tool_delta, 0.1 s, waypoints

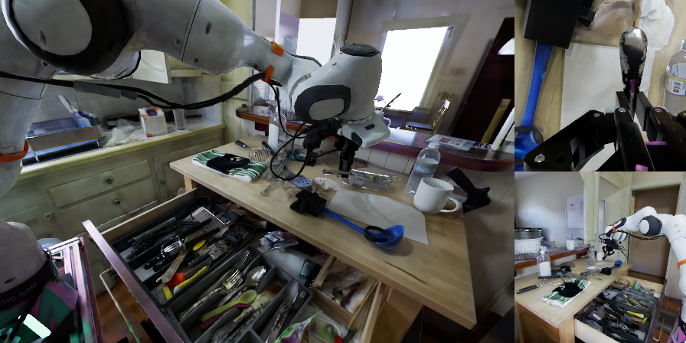R 274 276 563, 25 90 35, 37 -42 83, 14. Camera 415, 1 45 89, 100 -3 0

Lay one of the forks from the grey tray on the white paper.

R461532538501499503486
